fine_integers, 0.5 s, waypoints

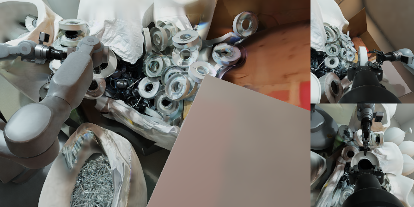R 535 -202 326, 30 46 -83, 73 45 52, 72. L 511 -146 320, 51 -86 -8, -44 -34 83, 34. Camera 226 -805 1119, 35 29 -89, 64 -77 0
53537,-20210,32602,13596,26195,8868,7200,51058,-14597,32006,17214,-433,8489,3359

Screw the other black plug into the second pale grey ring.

54001,-19741,31977,24925,20252,9686,3130,51351,-14344,31646,17344,-366,8544,0
